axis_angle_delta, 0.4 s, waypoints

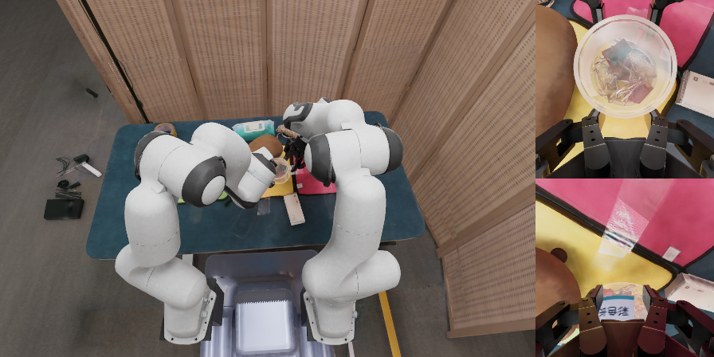R 527 -126 83, -23 41 -88, -84 -55 -4, 50. L 466 -33 68, 26 -35 -90, -83 -56 -3, 50. Camera -190 -37 1149, 52 1 -86, 0 -100 -1

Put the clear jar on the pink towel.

right position: -0.5 -2.8 -0.4; rotation: -0.54 0.84 -0.01 2.3; gripper: 5.0
left position: 1.4 -5.6 2.5; rotation: -0.91 0.14 -0.38 2.6; gripper: 5.0
